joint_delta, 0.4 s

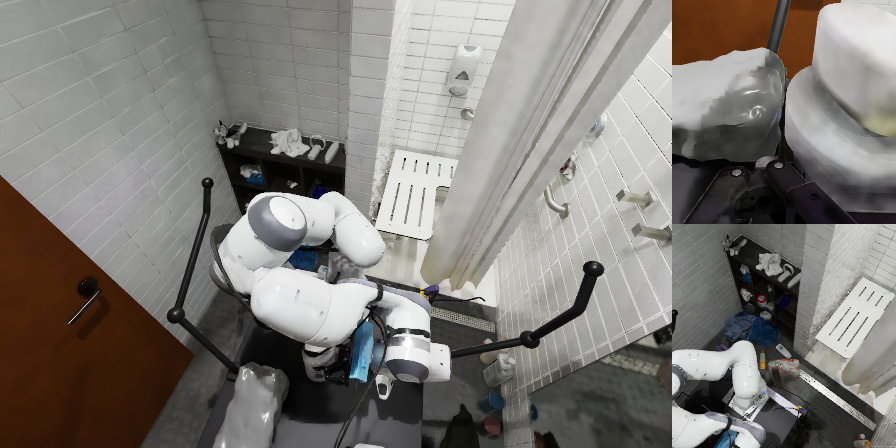R joints -46 -51 -103 -153 -72 64 6, -268 21 572, -3 92 -39, 100 3 0, 64. Camera -521 -84 1424, 64 15 -75, 22 -97 0

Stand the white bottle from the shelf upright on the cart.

R500502500499500502500524
